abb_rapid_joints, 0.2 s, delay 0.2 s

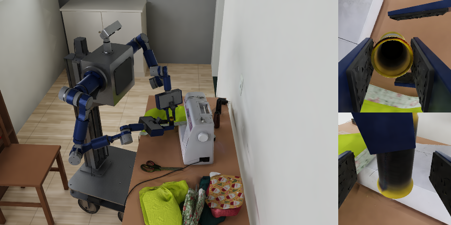R joints -101 75 67 -123 46 40 -36, 385 -28 167, 59 75 -29, 79 -62 0, 62. L joints -130 -119 150 -87 -19 117 -32, 393 -16 202, 16 -14 -98, -67 -74 -1, 30. Camera 907 -1476 1309, -28 78 -56, 94 34 0
T_ROB_R: MoveAbsJ [-100.9,74.6,66.9,-122.7,45.5,40.2,-35.8], vmax, fine, tool0;
T_ROB_R: g_MoveTo 61.7;
T_ROB_L: MoveAbsJ [-129.7,-118.7,149.7,-86.7,-18.6,116.9,-31.9], vmax, fine, tool0;
T_ROB_L: g_MoveTo 29.6;

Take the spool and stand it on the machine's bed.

T_ROB_R: MoveAbsJ [-99.5,76.1,66.1,-120.5,44.9,40.0,-36.4], vmax, fine, tool0;
T_ROB_R: g_MoveTo 62.2;
T_ROB_L: g_MoveTo 10.6;
